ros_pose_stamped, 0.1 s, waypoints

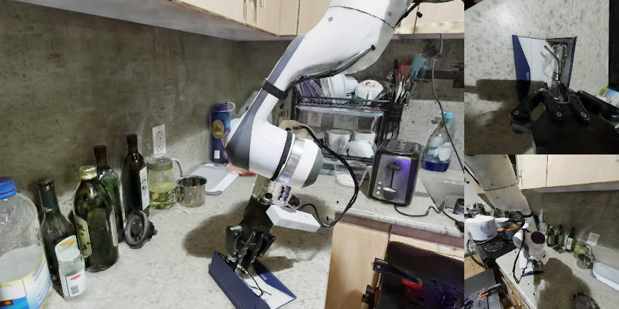R 477 93 39, 18 38 -90, 37 82 43, 34. Camera 212 563 486, 50 -81 -32, -85 -53 2
pose: {position: {x: 0.4770, y: 0.0931, z: 0.0395}, orientation: {x: 0.207, y: 0.954, z: 0.212, w: 0.050}}
gripper: {position: 0.0338}

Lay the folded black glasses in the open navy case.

pose: {position: {x: 0.4837, y: 0.0958, z: 0.0315}, orientation: {x: 0.207, y: 0.954, z: 0.209, w: 0.051}}
gripper: {position: 0.0003}
